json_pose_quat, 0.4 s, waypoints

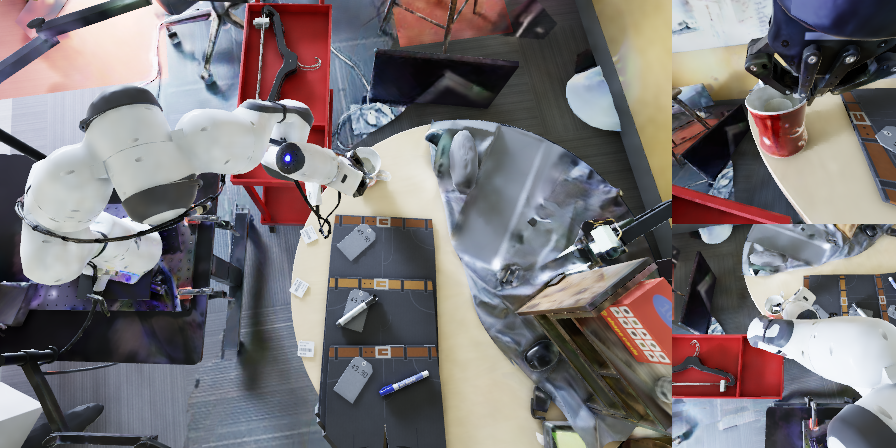R 647 205 82, 55 18 -81, 17 -98 -10, 7. Camera 559 -212 1197, 0 24 -97, 100 0 0
{"arm": {"position": [0.647, 0.205, 0.082], "rotation": [0.075, -0.950, -0.065, -0.296], "gripper": 0.007}}

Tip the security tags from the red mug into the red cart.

{"arm": {"position": [0.634, 0.211, 0.117], "rotation": [0.099, -0.956, -0.033, -0.274], "gripper": 0.000}}
